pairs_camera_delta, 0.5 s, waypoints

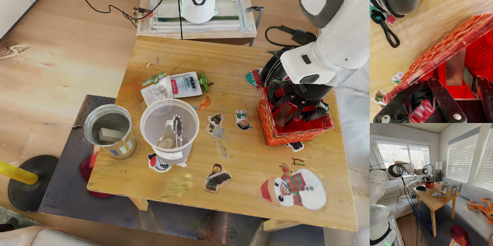R 244 -20 604, -14 49 86, 84 52 -16, 42. Camera 557, -1 -46 -89

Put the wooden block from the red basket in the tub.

position x=+3 y=+11 z=+7 rotation rx=-0.4 ry=+0.9 rz=-0.8 grip=-5
